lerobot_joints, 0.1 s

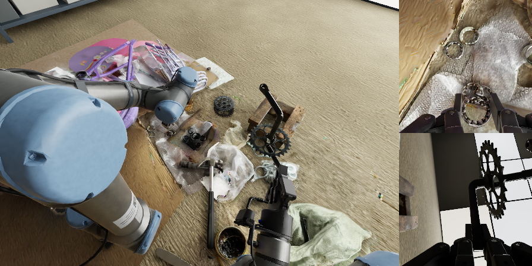R joints -23 -119 -146 94 52 -92, 445 -28 295, 88 46 14, -7 -15 99, 13. L joints -64 -95 -125 -52 110 -84, 404 454 95, -18 30 -94, 94 33 -8, 34. Camera 135 -7 779, 40 39 -83, 71 -71 1
{"right_j1.pos": -23.2, "right_j2.pos": -118.8, "right_j3.pos": -145.6, "right_j4.pos": 94.4, "right_j5.pos": 51.5, "right_j6.pos": -91.7, "right_grip.pos": 14, "left_j1.pos": -64.0, "left_j2.pos": -95.2, "left_j3.pos": -125.2, "left_j4.pos": -51.7, "left_j5.pos": 110.1, "left_j6.pos": -83.5, "left_grip.pos": 39}

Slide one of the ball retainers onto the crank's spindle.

{"right_j1.pos": -23.2, "right_j2.pos": -118.8, "right_j3.pos": -145.6, "right_j4.pos": 94.4, "right_j5.pos": 51.5, "right_j6.pos": -91.7, "right_grip.pos": 0, "left_j1.pos": -65.0, "left_j2.pos": -93.7, "left_j3.pos": -117.0, "left_j4.pos": -64.5, "left_j5.pos": 99.5, "left_j6.pos": -77.5, "left_grip.pos": 0}
